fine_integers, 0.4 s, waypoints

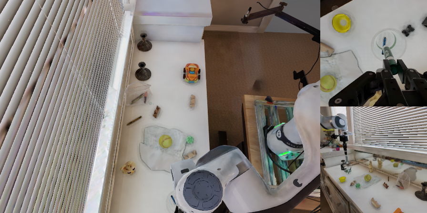R 505 326 245, 0 0 -100, 40 92 0, 18. Camera 580 365 989, 4 -45 -89, -100 -9 0
50475,32554,24514,6441,30724,-21,1801

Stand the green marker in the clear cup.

50524,34370,24088,6390,30770,28,4
